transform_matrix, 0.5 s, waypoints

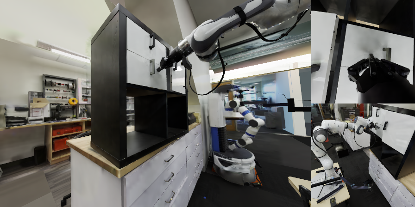R 720 -18 512, 92 0 -38, -4 99 -10, 1. Camera 391 519 265, 56 -82 5, -82 -57 -5
matrix: -0.382 -0.043 0.923 0.720 -0.108 0.994 0.001 -0.018 -0.918 -0.099 -0.384 0.512; gripper: 0.001

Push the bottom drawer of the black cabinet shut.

matrix: -0.386 -0.049 0.921 0.731 -0.128 0.992 0.000 -0.023 -0.914 -0.118 -0.389 0.517; gripper: 0.000
